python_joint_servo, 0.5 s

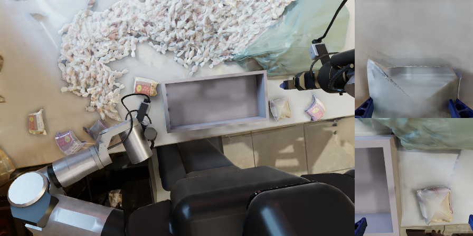R joints -32 -77 11 -122 -87 106 -43, 278 -328 203, 1 0 -100, -4 -100 0, 103. L joints -38 75 -67 -136 53 74 41, 181 243 25, 0 -1 -100, -44 -90 1, 76. Camera 314 152 914, -13 -8 -99, -14 -99 9
right.servo_j([-0.553, -1.340, 0.191, -2.123, -1.511, 1.843, -0.751])
right.gripper.move(0.103)
left.servo_j([-0.662, 1.312, -1.169, -2.368, 0.922, 1.292, 0.711])
left.gripper.move(0.076)

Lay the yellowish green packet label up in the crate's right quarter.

left.servo_j([-0.810, 1.418, -1.037, -2.471, 1.195, 1.386, 0.713])
left.gripper.move(0.035)
